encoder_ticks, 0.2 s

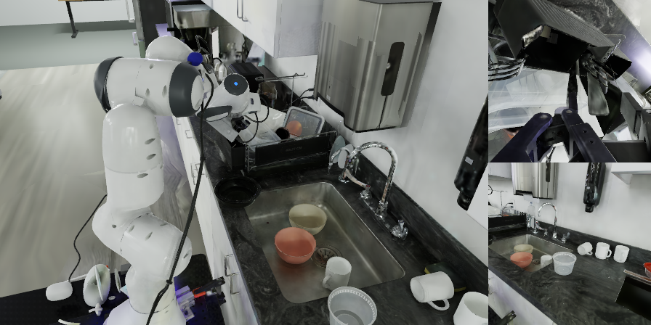R joints 39 6 20 -123 60 167 -31, 370 583 250, 16 71 -69, -61 62 49, 45. Camera 49 -616 841, 25 81 -53, 96 -29 0
2491,2112,2280,647,2727,3943,1690,45

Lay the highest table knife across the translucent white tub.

2496,2133,2279,661,2702,3953,1704,45
